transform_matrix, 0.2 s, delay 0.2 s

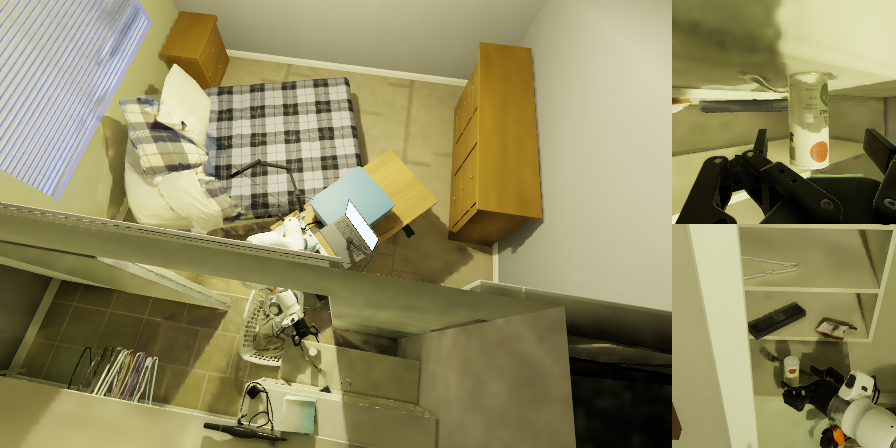R 629 -282 869, 95 -11 -30, 12 99 2, 87. Camera 726 -186 2770, -29 21 -93, 58 81 0
matrix: -0.300 0.124 0.946 0.629 0.053 0.992 -0.114 -0.282 -0.952 0.016 -0.304 0.869; gripper: 0.087

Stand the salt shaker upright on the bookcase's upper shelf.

matrix: -0.296 0.140 0.945 0.652 0.047 0.990 -0.132 -0.287 -0.954 0.005 -0.300 0.864
